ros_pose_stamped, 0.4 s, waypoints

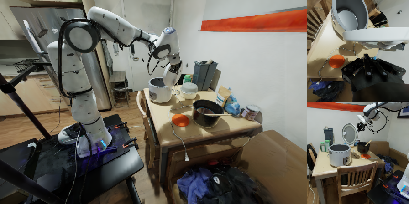R 680 6 388, 50 22 -84, 84 10 53, 0. Camera 65 -611 675, 44 70 -56, 85 -53 0
pose: {position: {x: 0.6803, y: 0.0058, z: 0.3878}, orientation: {x: 0.622, y: 0.730, z: 0.257, w: 0.123}}
gripper: {position: 0.0003}

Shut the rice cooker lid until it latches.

pose: {position: {x: 0.6577, y: 0.0930, z: 0.4016}, orientation: {x: 0.616, y: 0.738, z: 0.260, w: 0.092}}
gripper: {position: 0.0000}
